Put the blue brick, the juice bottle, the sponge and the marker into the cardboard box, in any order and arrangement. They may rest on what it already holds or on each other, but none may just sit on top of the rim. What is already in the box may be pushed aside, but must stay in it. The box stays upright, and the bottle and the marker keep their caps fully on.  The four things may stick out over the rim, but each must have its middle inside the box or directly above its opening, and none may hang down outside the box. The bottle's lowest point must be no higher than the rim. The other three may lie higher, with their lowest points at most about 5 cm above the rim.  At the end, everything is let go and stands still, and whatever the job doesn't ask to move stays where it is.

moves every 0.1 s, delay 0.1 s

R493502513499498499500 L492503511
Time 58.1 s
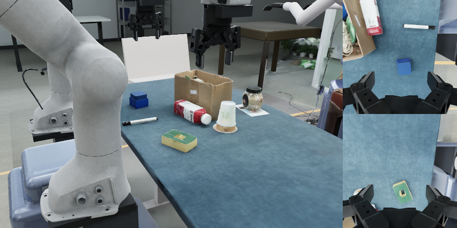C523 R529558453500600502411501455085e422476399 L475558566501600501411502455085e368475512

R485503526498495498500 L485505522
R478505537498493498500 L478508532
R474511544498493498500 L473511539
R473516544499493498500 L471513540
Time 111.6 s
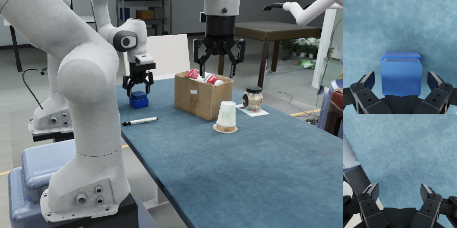C523 R531565454500600500600500502068e418476421 L463624583500600500418500443085e415469541

L499498498500500500460
L499499498500500500460
L499499498500500500460
L499500499500500501460
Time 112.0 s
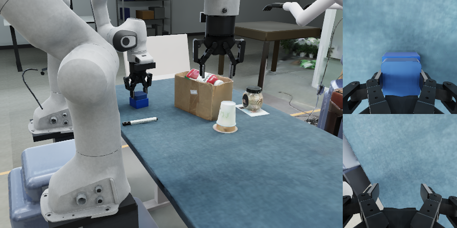C523 R531565454500600500600500502068e418476421 L463624583501600500418501443053e414469541

L499501499500500501460
L500501500500500501460
hold
hold
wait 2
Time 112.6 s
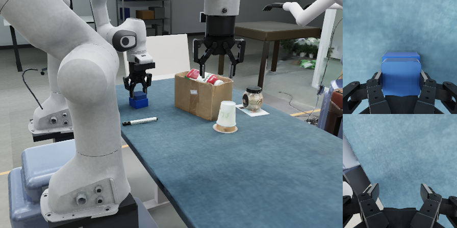C523 R531565454500600500600500502068e418476421 L463624583500600500418500443053e413469540

L501478501501499500490
L502455501
L505434501503498498490
L509419501505498496490
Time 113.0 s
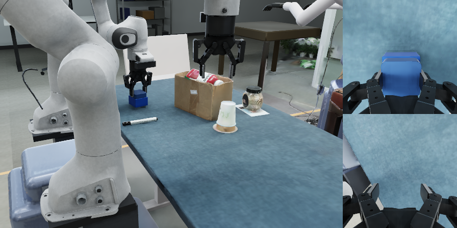C523 R531565454500600500600500502068e418476421 L463619582498600500418498443053e408468537

L513415497507498494490
L517418492507498495490
L525426488507499495490
L532433486507499496490
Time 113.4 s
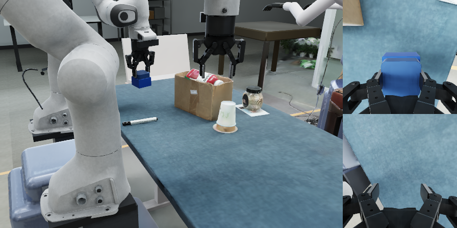C523 R531565454500600500600500502068e418476421 L468596581502600505419504441053e387468523

L543444482506499497490
L552452477504499497490
L555466475503499498490
L554476475501499498490
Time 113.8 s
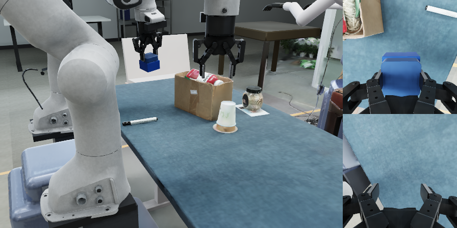C523 R531565454500600500600500502068e418476421 L478577577505599514421513440053e378471515

L552484477500499498490
L552492478
L554497478498499499490
L556499477498499500490
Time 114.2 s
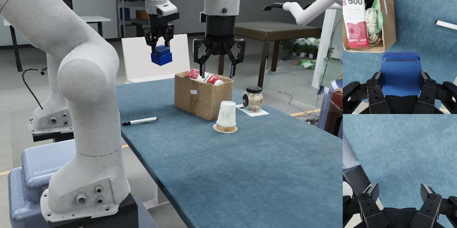C523 R531565454500600500600500502068e418476421 L491569571508598520422518440053e382470516

L544503482
L545504482498500500490
L546505482499500500490
L551505480500500499490
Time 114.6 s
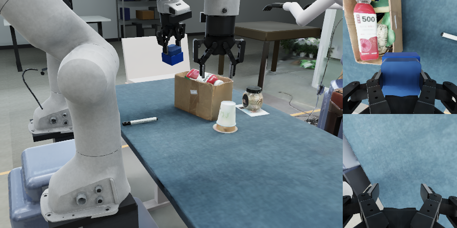C523 R531565454500600500600500502068e418476421 L502568566508597521423519439053e390468518

L542505485
L545507484500501499490
L548508484500500499490
L553508482501500498490
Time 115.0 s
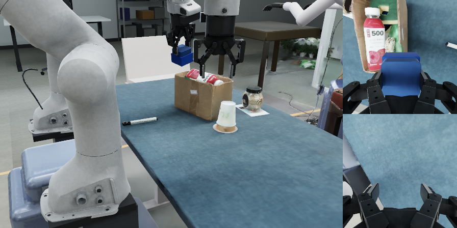C523 R531565454500600500600500502068e418476421 L512568562509597523424521439053e397467521

L545508485
L547510483
L549512483500501499490
L554512481501500498490
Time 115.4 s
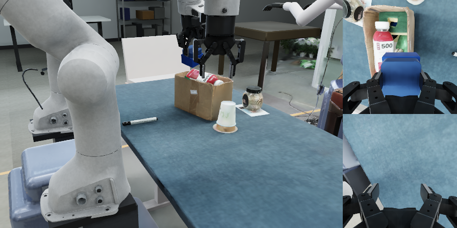C523 R531565454500600500600500502068e418476421 L522568558510596526425524439053e406467524

L544512483
L544518482
L544523483499501500490
L545526483500501499490
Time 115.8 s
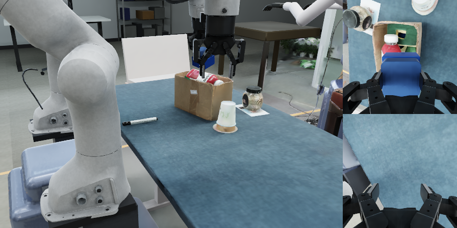C523 R531565454500600500600500502068e418476421 L533569554511595529426527439053e414468527

L538523484
L528528487
L519529492497501500490
L514529495
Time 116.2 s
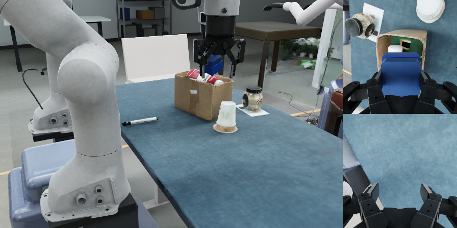C523 R531565454500600500600500502068e418476421 L540575551511595530426529439053e423470530

L511527496
L511525496
L510522496
L509521497
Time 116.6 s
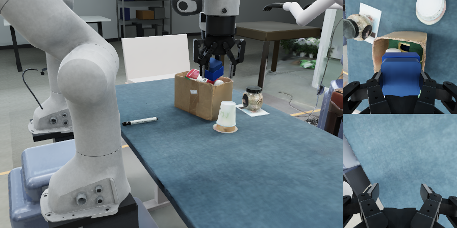C523 R531565454500600500600500502068e418476421 L541580551511595530426528439053e426471532

L508520497
L507520497
L507520497
L506518497
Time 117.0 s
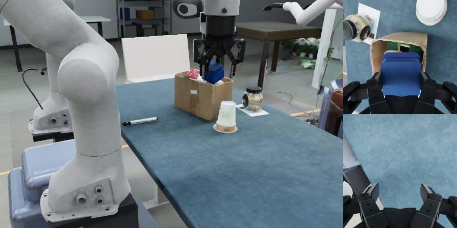C523 R531565454500600500600500502068e418476421 L542583551511595530426528439053e428472533

L506515497
L506513497
L506511497
L506511496
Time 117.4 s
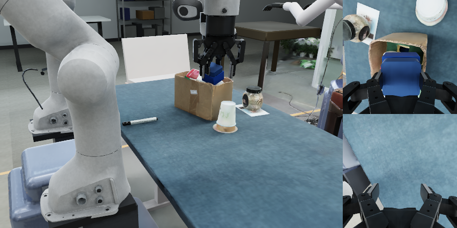C523 R531565454500600500600500502068e418476421 L542584551511595530426528439053e429472533

L506511496
L505510497
L503508498
L502504499
